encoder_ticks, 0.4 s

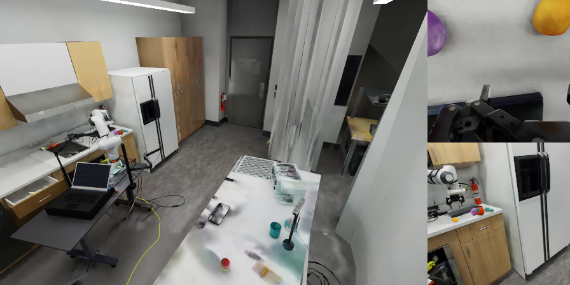R joints 63 34 -26 -87 28 122 -50, 515 -514 301, 21 3 -98, 20 98 7, 88. Camera -1600 1720 1543, 19 -86 -48, -98 -21 0
2766,2431,1748,1055,2371,3435,1475,88

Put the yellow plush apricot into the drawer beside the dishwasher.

2812,2334,1721,939,2316,3416,1512,88
